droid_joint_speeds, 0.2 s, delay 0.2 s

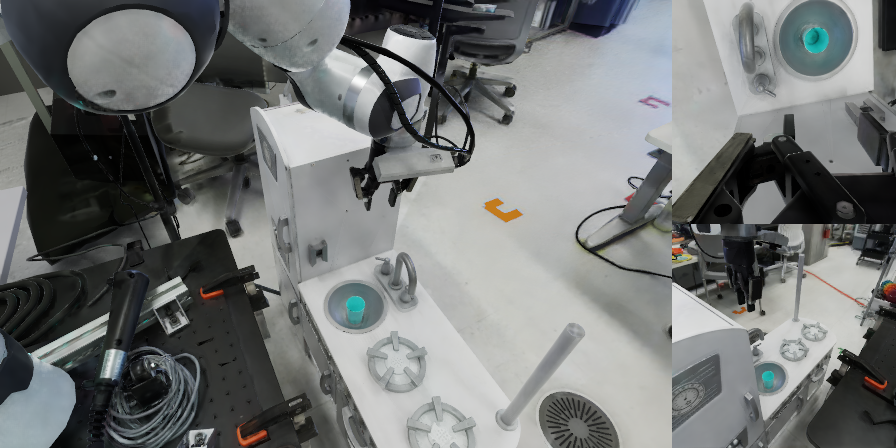R joints -8 45 28 -97 -23 135 -55, 638 199 321, -4 6 -100, -99 11 5, 50. Camera 320 -346 865, 27 67 -70, 93 -37 0

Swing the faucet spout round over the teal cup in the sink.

[-0.01, 0.25, -0.12, 0.25, -0.04, 0.08, -0.06, 0.43]
